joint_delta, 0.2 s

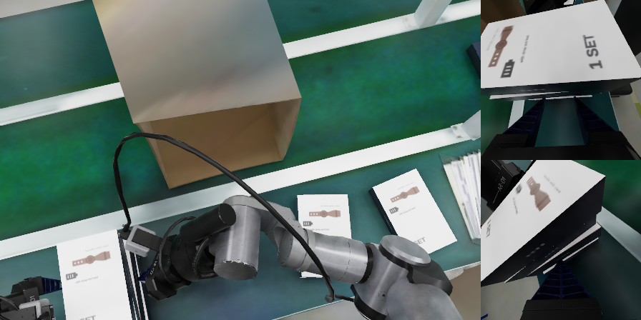R joints -40 -19 47 -104 -56 65 -81, 271 157 84, 1 75 -66, 80 -40 -45, 0. L joints -15 95 -47 -101 -32 -45 33, 260 287 85, 9 -71 -70, -99 1 -14, 60. Camera 183 -20 984, 29 -8 -95, -25 -97 0

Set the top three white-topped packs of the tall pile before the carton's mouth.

R500504497494498496501500 L498497502493505494499501
